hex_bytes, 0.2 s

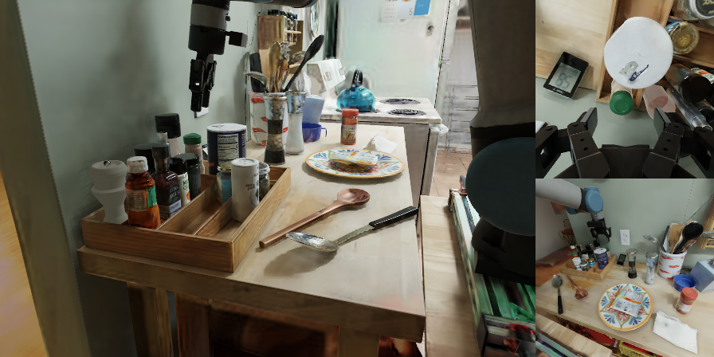R -148 114 811, -17 99 -2, -6 -3 -100, 64. Camera 311, 0 34 94, 100 0 0

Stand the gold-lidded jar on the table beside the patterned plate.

82F86180D80B8128B03FC
